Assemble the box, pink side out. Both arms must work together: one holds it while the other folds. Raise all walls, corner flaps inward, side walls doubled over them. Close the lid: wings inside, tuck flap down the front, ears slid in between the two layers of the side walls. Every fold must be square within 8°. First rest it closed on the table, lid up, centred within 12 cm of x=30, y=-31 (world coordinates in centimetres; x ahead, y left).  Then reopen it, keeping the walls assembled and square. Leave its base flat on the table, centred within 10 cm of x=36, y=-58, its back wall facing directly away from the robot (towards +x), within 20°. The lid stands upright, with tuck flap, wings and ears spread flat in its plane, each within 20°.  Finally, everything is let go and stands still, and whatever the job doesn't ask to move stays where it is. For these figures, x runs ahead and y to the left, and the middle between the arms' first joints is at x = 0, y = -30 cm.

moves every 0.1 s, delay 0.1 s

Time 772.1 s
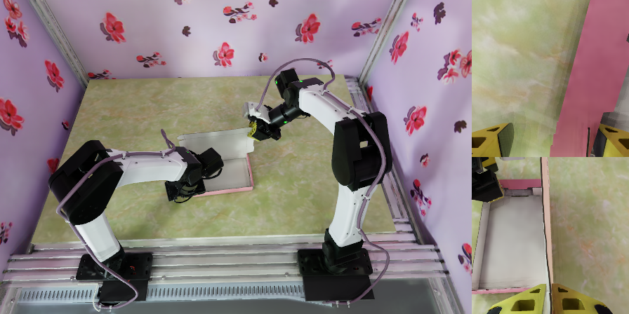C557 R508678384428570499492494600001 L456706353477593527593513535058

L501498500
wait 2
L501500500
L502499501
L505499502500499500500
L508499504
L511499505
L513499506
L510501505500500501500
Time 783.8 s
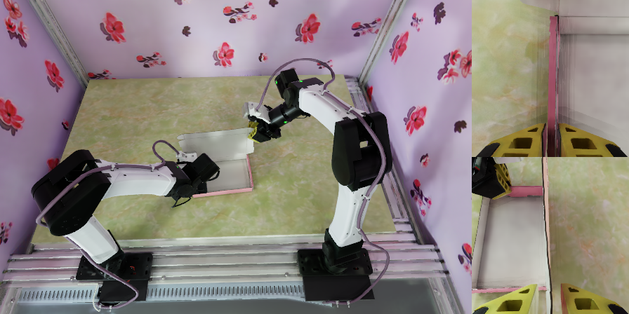C557 R508678384428570499492494600014 L462706360494585553599499512009

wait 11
L500500500500500500491
L500500500500500500491
L500500500500500500494
L500500500500500500494
L500500500500500500494
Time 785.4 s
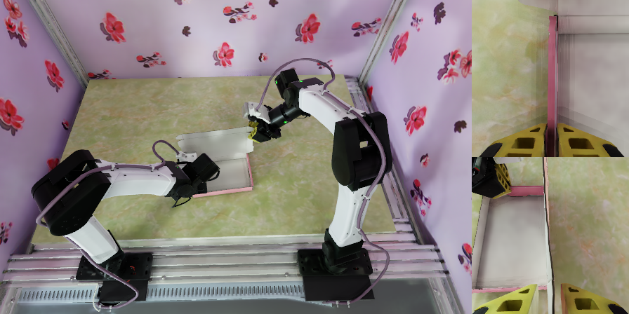C557 R508678384428570499492494600014 L462706360494585553599499512006

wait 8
R500500500500500500508
R500500500500500500508
R500500500500500500505
hold
hold
hold
R500500500500500500516
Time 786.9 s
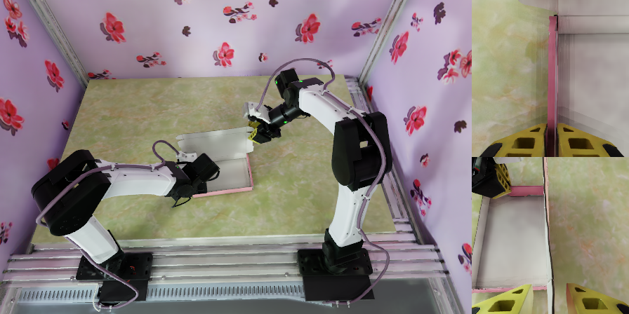C557 R508678384428570499492494600022 L462706360494585553599499512006

R500500500500500500516
R500500500500500500509
hold
hold
hold
R502499500500500500514
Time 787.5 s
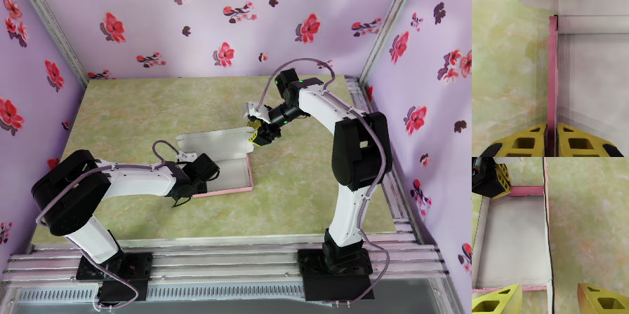C557 R508678384428570499492494600038 L462706360494585553599499512006

R504498500500500500514
R511493500500500500511
R517488500500500500505
R526482501
R530477501
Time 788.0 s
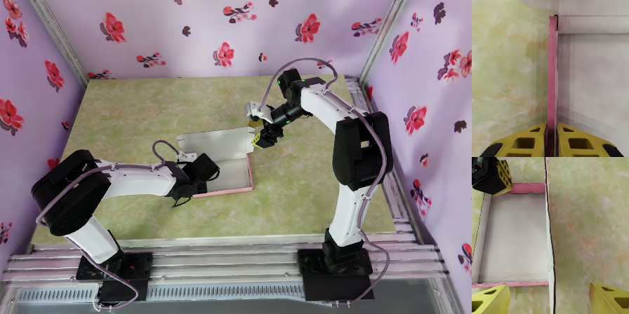C557 R511677384429570498492494600056 L462706360494585553599499512006

R531475499
R531476495
R531478488498503499500
R532481483497507499500
R534484475496515498500
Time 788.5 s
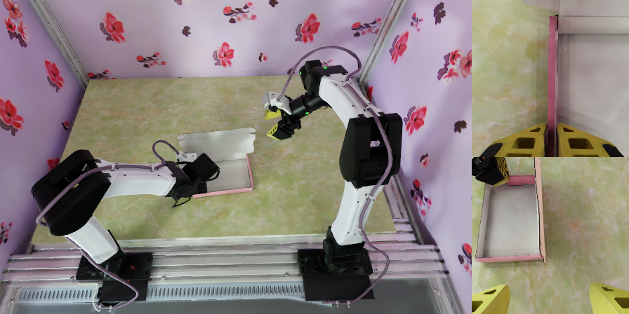C557 R523670386428570502496493600056 L462706360494585553599499512006

R537485469495520498500
R538487467495526497500
R539490473495529496500
R540494477495531495495
R542497481495532494495
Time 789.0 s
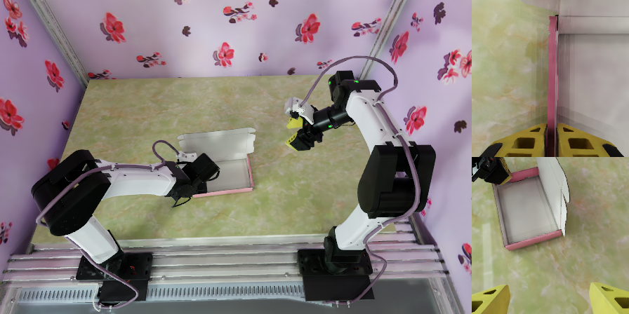C557 R537665373431571516522500598055 L462706360494585553599499512006

R543503481495533493495 L501499500
R543506480495534493500 L501498500
R542512480494536493500 L504497501
R543516480494537493500 L508496502
R543519481494538492495 L517496504
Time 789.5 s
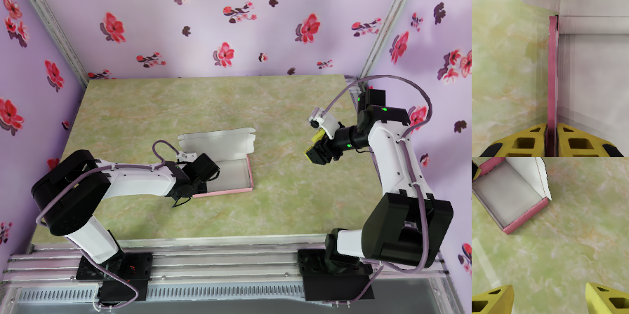C557 R550666362444575535558505581050 L462706360494585553599499512006

R545520482495539492495 L525496506
R545520482495540492500 L534498508500501500494
R547519482495540492500 L537502507
R547519482495540492500 L539504507
R547519481495540491500 L541504508499500503495
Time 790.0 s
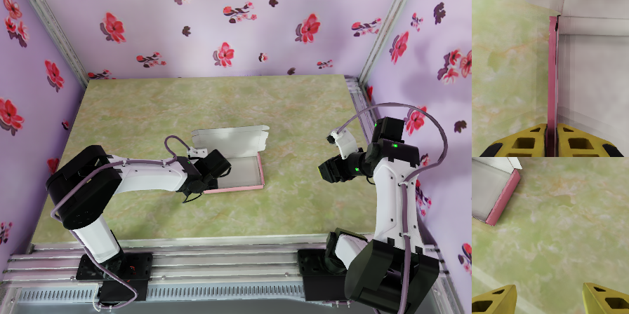C557 R563673352467581548588507548046 L473704363497584554599496511006

R542517483495535492495 L543504509499500503494
R538513486496530492495 L543504509499500503494
R529507494498521493500 L544505509500500504494
R521504498499514494500 L545506509500500505495
R516501501500509494500 L545507508500500505495
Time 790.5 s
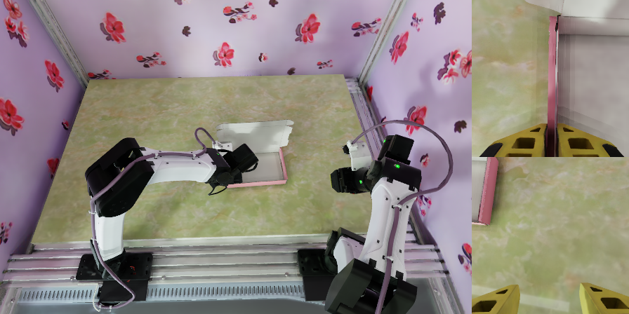C557 R573678345487586550599506516042 L492704368501585553600494508006

R514501502501507494500 L543507509500500506495
R513500502501506494500 L539508508500500506495
R513500502501505494500 L538508508500500506494
R511499502501504495500 L535510506500500507494
R508500502501503496500 L533511505500500508495
